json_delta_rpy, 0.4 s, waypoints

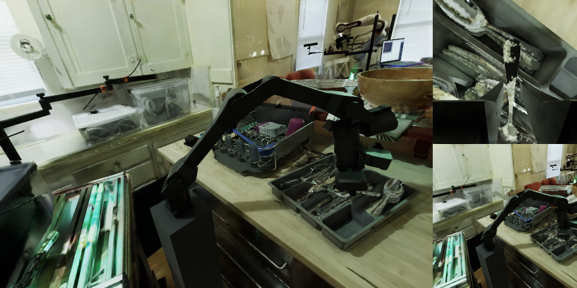R 369 -332 55, 7 -23 -97, -93 -36 2, 23. Camera -168 -459 442, 53 73 -43, 77 -63 -11

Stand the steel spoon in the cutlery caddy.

{"arm": {"position": {"x": 0.3, "y": -2.1, "z": -8.7}, "rotation": {"roll": 0.3, "pitch": 0.0, "yaw": -0.3}, "grip": 0.28}}
